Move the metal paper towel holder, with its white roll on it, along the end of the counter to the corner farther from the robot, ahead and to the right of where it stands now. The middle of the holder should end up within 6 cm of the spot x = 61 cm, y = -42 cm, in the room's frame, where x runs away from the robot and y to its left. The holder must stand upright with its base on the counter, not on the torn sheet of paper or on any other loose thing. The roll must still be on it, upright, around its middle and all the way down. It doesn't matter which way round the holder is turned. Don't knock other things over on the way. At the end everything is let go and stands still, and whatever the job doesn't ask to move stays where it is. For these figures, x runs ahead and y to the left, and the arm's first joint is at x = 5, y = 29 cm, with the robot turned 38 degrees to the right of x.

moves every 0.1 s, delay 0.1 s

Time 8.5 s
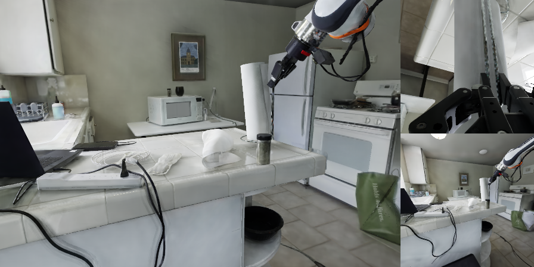C512 R563506470454579541435501424017e660434350

R469487551502504504490
R468487553502504504490
R468487552502503504490
R467488553502503503490
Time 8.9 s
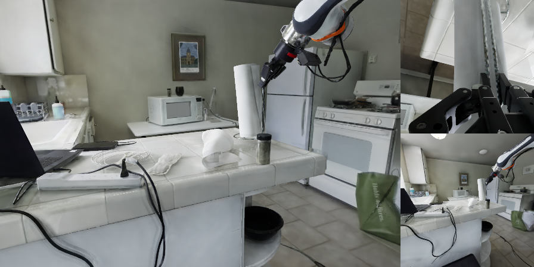C512 R557506482456579542431500427017e649436358

R466488554503503503490
R468488551503503503490
R468488552503503503490
R467487553503503503490
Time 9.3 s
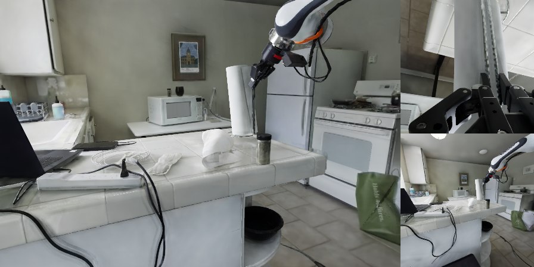C512 R551506494458579544429501430017e638441366

R471486544503503504490
R470487541503503504490
R470489538503503505490
R474488529502502505490
